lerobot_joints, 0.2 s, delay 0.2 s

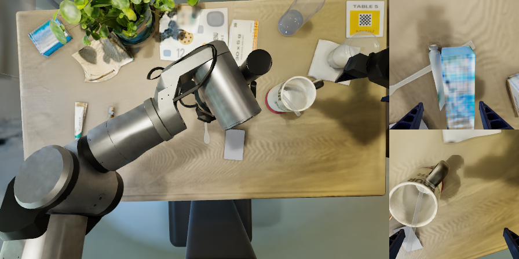R joints -85 -78 75 -90 -101 83 -33, 388 -313 245, 0 0 -100, -40 -91 0, 103. L joints -71 17 -58 -69 58 89 -37, 387 -13 94, 3 3 -100, 90 -43 1, 58. Camera 333 25 699, -5 2 -100, -3 -100 -2
{"right_j1.pos": -84.7, "right_j2.pos": -77.5, "right_j3.pos": 75.2, "right_j4.pos": -90.2, "right_j5.pos": -101.0, "right_j6.pos": 82.6, "right_j7.pos": -33.2, "right_grip.pos": 99, "left_j1.pos": -70.5, "left_j2.pos": 16.5, "left_j3.pos": -58.5, "left_j4.pos": -68.7, "left_j5.pos": 58.4, "left_j6.pos": 88.5, "left_j7.pos": -37.2, "left_grip.pos": 56}

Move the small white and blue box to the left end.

{"right_j1.pos": -84.7, "right_j2.pos": -77.5, "right_j3.pos": 75.2, "right_j4.pos": -90.2, "right_j5.pos": -101.0, "right_j6.pos": 82.6, "right_j7.pos": -33.2, "right_grip.pos": 100, "left_j1.pos": -73.0, "left_j2.pos": 14.4, "left_j3.pos": -59.9, "left_j4.pos": -64.7, "left_j5.pos": 59.3, "left_j6.pos": 87.4, "left_j7.pos": -38.7, "left_grip.pos": 56}
